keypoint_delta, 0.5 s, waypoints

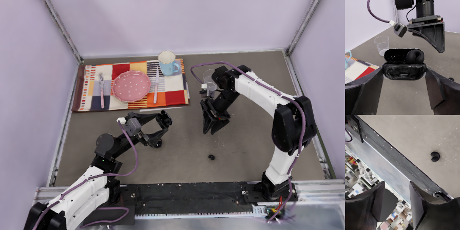R 103 800 389, -54 77 -34, 76 62 21, 41. L -80 730 389, 83 -17 53, 55 8 -83, 67. Camera 951, -4 87 50, 100 5 0

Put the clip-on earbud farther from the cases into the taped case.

R497523492515484457481496511 L500505500477499535522506468
